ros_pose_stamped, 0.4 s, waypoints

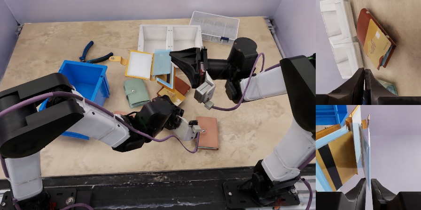R 349 -79 201, 11 99 -1, 1 0 100, 7. L 296 -61 63, 73 -53 -44, -40 19 -89, 0. Camera -119 -15 702, 53 -2 -85, -4 -100 0
right_pose: {position: {x: 0.3488, y: -0.0794, z: 0.2010}, orientation: {x: 0.044, y: 0.708, z: 0.704, w: 0.035}}
right_gripper: {position: 0.0066}
left_pose: {position: {x: 0.2957, y: -0.0606, z: 0.0634}, orientation: {x: -0.416, y: 0.740, z: -0.480, w: 0.220}}
left_gripper: {position: 0.0000}

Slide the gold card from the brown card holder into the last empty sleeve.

right_pose: {position: {x: 0.3487, y: -0.0794, z: 0.2009}, orientation: {x: 0.043, y: 0.708, z: 0.704, w: 0.034}}
right_gripper: {position: 0.0022}
left_pose: {position: {x: 0.2796, y: -0.0714, z: 0.0516}, orientation: {x: -0.444, y: 0.718, z: -0.485, w: 0.226}}
left_gripper: {position: 0.0106}
